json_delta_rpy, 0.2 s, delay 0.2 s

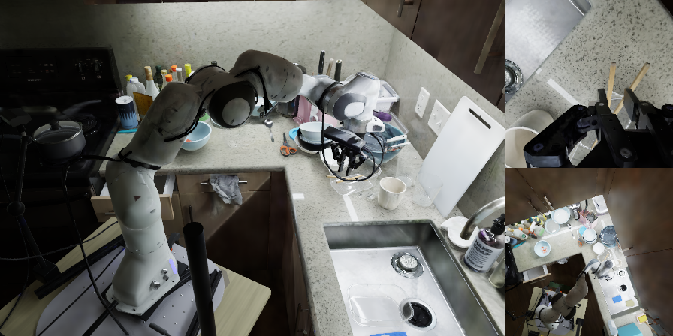R 548 -431 150, -10 2 -99, 28 96 0, 27. Camera -475 -581 919, 71 35 -61, 45 -89 0

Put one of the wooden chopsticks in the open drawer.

{"arm": {"position": {"x": -0.1, "y": 0.1, "z": -1.0}}}
